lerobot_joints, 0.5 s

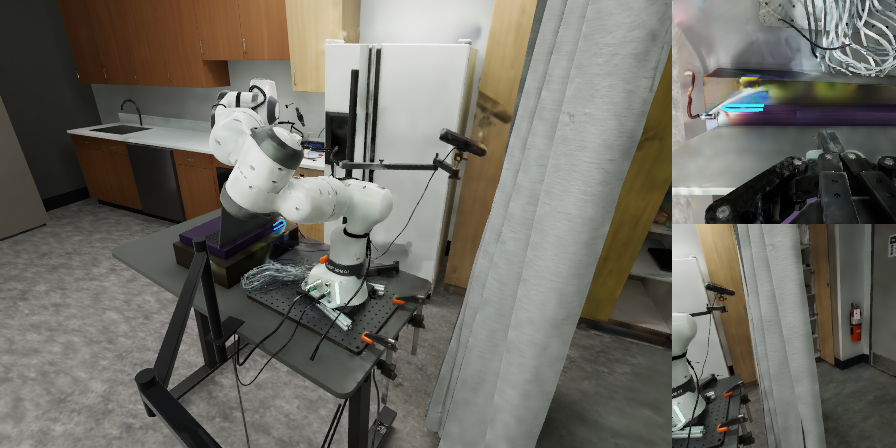R joints 95 -73 56 -143 55 87 -58, 48 380 332, 1 6 -100, -100 -7 -1, 0. Camera -782 -490 727, 74 51 -43, 57 -82 0
{"j1.pos": 95.5, "j2.pos": -73.3, "j3.pos": 56.1, "j4.pos": -143.0, "j5.pos": 55.2, "j6.pos": 87.0, "j7.pos": -58.0, "grip.pos": 0}

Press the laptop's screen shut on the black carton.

{"j1.pos": 78.0, "j2.pos": -62.6, "j3.pos": 73.6, "j4.pos": -119.4, "j5.pos": 61.5, "j6.pos": 93.1, "j7.pos": -49.7, "grip.pos": 0}
